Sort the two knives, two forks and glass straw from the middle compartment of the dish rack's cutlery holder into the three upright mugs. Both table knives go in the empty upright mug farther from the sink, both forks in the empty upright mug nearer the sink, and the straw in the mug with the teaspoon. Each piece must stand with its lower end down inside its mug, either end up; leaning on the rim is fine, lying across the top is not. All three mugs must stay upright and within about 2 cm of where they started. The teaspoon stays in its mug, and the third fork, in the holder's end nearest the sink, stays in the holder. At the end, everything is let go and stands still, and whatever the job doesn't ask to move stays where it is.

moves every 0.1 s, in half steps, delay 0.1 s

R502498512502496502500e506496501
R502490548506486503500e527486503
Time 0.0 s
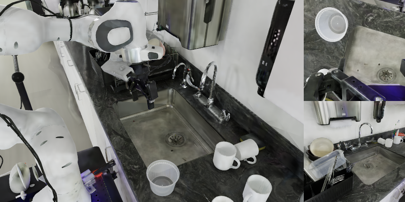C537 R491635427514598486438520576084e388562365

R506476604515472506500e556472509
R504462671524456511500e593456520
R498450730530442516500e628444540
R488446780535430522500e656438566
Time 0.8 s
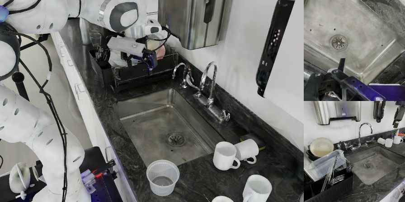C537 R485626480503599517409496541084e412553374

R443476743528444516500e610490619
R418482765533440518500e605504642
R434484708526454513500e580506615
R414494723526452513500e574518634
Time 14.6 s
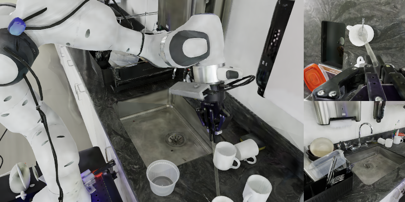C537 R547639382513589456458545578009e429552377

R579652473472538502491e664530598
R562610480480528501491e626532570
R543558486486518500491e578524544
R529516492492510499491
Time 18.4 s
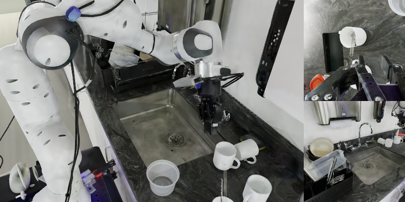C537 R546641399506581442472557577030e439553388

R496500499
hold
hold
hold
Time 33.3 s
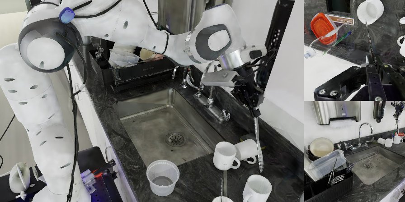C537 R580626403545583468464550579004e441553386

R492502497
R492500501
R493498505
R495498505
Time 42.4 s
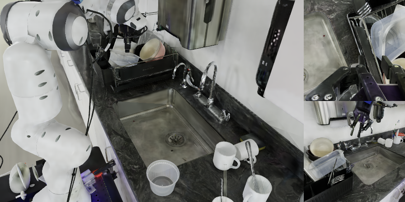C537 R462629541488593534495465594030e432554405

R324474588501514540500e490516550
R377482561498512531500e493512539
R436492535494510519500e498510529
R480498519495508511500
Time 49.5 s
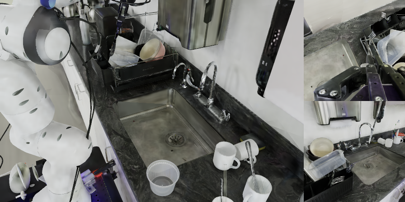C537 R466588505471592528503472596004e428551383

R545502409490496499496
R537502427492498499496
R539500424492498497496
R540500420490496497496
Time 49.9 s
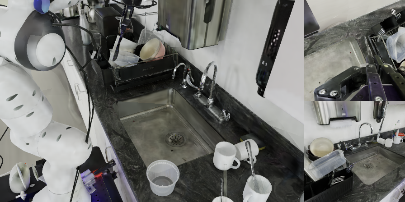C537 R471588495471592526501474596004e428551378

R545500409490496497496
R537500429492498499496
R539490426492498499496
R538482422490498499496
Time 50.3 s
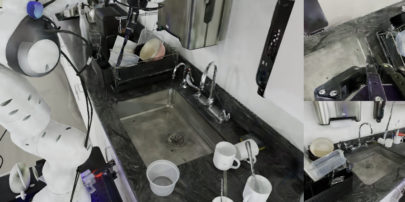C537 R476588484471593523499476597004e427552374

R542476418490498497496
R536476435490498499496
R543454426490498497496
R551434413488498498496
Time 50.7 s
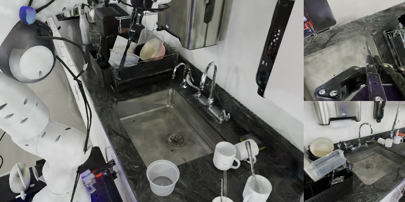C537 R480586474470593521498478597004e426552372

R547442431490498497496
R536456455492500497496
R524476481492500497496
R517490494492500499496
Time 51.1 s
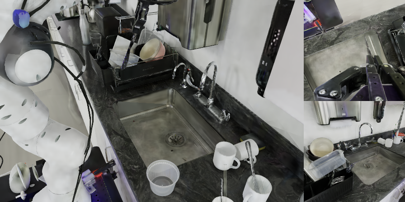C537 R484579465471593520497478598004e427552371

R516494496492500499496
R516494496492500499496
R516494500494500499496
R514492502
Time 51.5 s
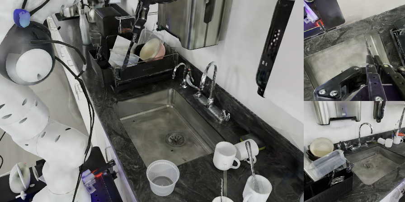C537 R485579465471594517497481598004e427552372

R510494503
R504496501
hold
hold
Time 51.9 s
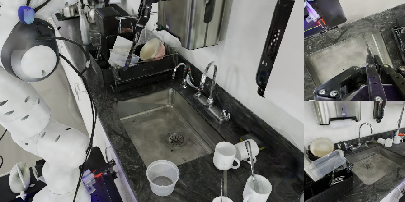C537 R487579465471594516497482598004e428552374

R496498499
R496500499
R496500499
R498500498
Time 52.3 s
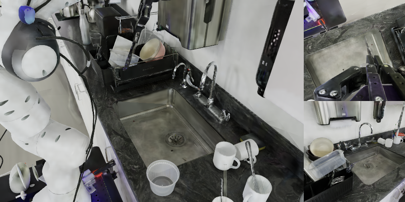C537 R486578465471594517497482598004e428552374

R497500496
R497500496
R497500496
R496502499
R498502498
R498504498
R498504498
R516514496497504496496e500500502
R565536485492508489496e508500511
R635570466483516478496e516498528
R710604440475522465496e530498546
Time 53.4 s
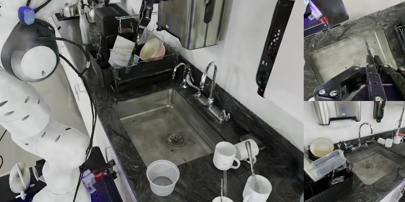C537 R492582462476596513499486599004e429552375

R768632404464524456496e543500565
R706602427472516467496e536500558
R718604397465512466496e545502565
R732600361457508461496e553506566
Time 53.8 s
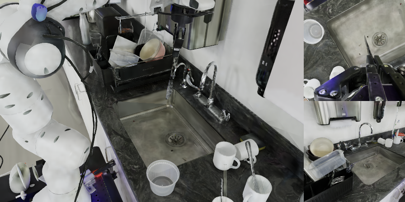C537 R525599447495600498508503600004e434552380

R681572388466504468496e543506551
R685576361458500471496e551510552
R681568343452494472496e555512551
R681564327446490473496e559516549
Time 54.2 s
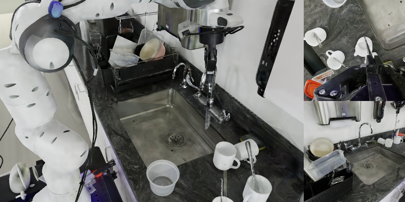C537 R553610424512596474512524596004e440553387

R655556343453490480496e556516545
R612542388466490488496e547514534
R569524445481492494496e531510524
R538508483491494495496
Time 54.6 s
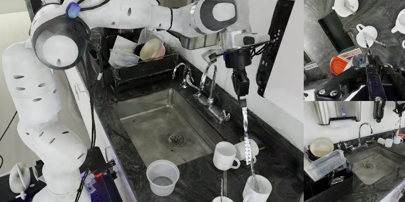C537 R570618403519587455512543589004e445554391

R524500501497494496496
R521496505
R519496506
R519496504
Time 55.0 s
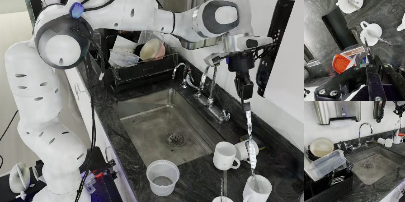C537 R571618403520587454511544589004e446554392

R516498502
R512500500
R510500499
R506502501
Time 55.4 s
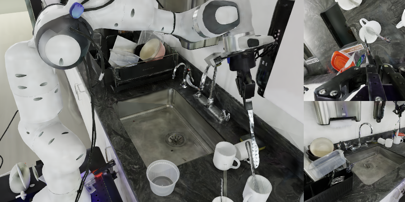C537 R573618403522587455510544589004e446554392

R504502501
hold
hold
hold
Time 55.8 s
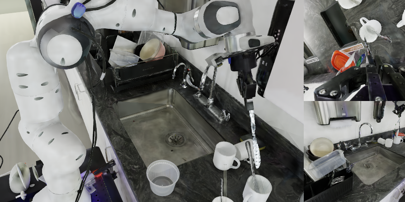C537 R574618403522586455510544589004e447555392

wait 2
R503516496500498502496e502500502
R514556486499488506496e511504505
R526612470497476510496e519506508
R530666452498466514496e528510511
R520694441500464518496e532512510
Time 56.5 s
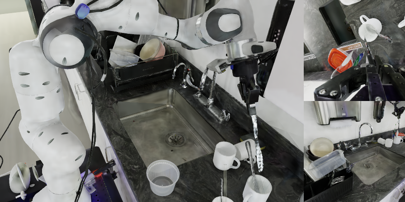C537 R578628400524586455500546589004e450556394

R506686441502466518496e529512506
R492640457504474514496e520508501
R487580479505484509496e506502497
R486534498505490505496
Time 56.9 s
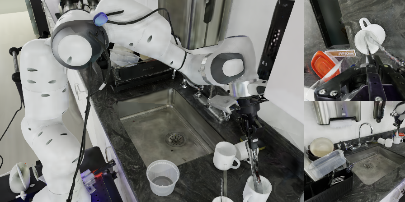C537 R580652391523587457484547587004e455558396

R487506508506496501496
R487500508506498499496
R487500508
R485502506
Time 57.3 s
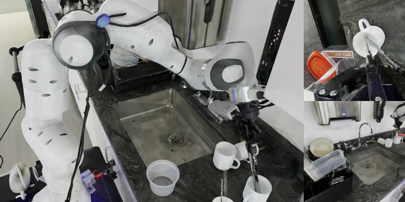C537 R580653391524587458482547587004e455558396

R485502506
R484500504
R486500504
R489502506
